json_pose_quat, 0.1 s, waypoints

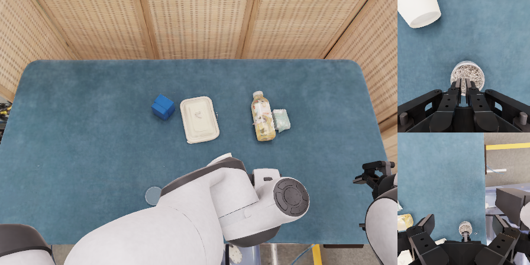R 334 -358 299, -2 0 -100, -100 1 2, 85. L 322 -176 65, 0 0 -100, 9 -100 0, 6. Camera 256 -14 853, 36 3 -93, 8 -100 0
{"right": {"position": [0.334, -0.358, 0.299], "rotation": [0.006, 0.704, -0.711, -0.006], "gripper": 0.085}, "left": {"position": [0.322, -0.176, 0.065], "rotation": [0.000, -0.999, -0.043, 0.001], "gripper": 0.006}}

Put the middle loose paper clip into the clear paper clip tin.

{"left": {"position": [0.321, -0.179, 0.053], "gripper": 0.000}}
